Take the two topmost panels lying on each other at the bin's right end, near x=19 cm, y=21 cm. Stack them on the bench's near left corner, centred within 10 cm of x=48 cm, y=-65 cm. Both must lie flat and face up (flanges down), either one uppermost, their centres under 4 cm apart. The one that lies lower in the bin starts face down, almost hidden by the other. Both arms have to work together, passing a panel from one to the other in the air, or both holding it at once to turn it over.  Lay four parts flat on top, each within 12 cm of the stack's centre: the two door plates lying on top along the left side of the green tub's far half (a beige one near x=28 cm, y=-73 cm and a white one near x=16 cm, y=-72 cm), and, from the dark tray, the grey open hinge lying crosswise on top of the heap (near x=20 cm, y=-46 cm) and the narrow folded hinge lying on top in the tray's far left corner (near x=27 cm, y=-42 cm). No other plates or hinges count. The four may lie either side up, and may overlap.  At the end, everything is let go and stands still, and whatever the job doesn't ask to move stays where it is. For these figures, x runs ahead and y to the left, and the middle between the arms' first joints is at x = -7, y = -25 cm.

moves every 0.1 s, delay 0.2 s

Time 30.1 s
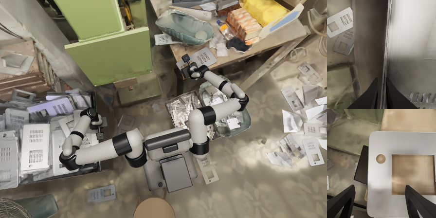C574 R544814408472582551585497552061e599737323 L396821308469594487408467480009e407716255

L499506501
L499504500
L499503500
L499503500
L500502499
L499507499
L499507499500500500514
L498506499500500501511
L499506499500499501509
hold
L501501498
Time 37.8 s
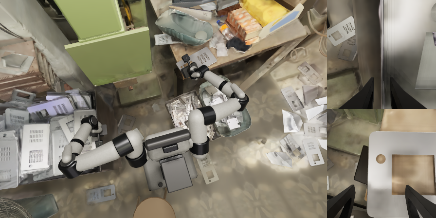C574 R544814408472582551586497552061e599737323 L398820296470594487406468486019e410711248

L504502493
L503502493
L503502493
L504502493
L504502494
L503498496499500499500
L502495499500500499500
L501496501
L499497504
L501497506
L501497507
L500497507
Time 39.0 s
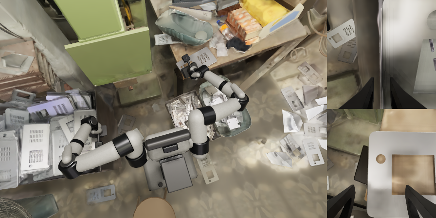C574 R544814408472582551586497552061e599737323 L398820294470594485406468486019e410710247

L500497506
L499497506
L500497505
L500498504
L500498504
L500499503
L500499502
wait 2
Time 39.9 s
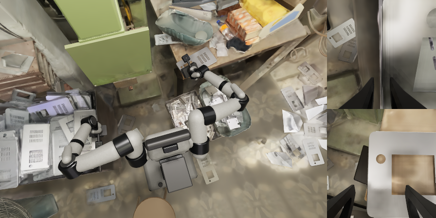C574 R544814408472582551586497552061e599737323 L398819295470594485406468486019e410710247

L499500503
L499501504
L499501505
L498502504
L499502502
hold
L500501498
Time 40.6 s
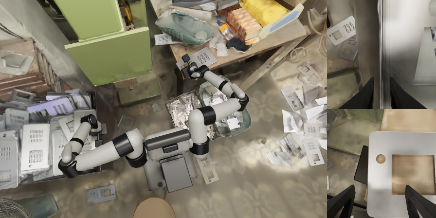C574 R544814408472582551586497552061e599737323 L397819297471595487406469485019e410711248

L499501498
L499501498
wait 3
L500502499
L499503499
L499503499
hold
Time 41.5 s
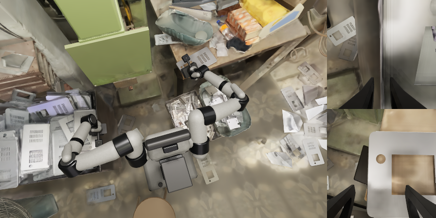C574 R544814408472582551586497552061e599737323 L397820297471595486406469486019e410711249

hold
hold
L499501500501500501481
L499500501501500501481
L498500501500500501493
L498500501500500501494
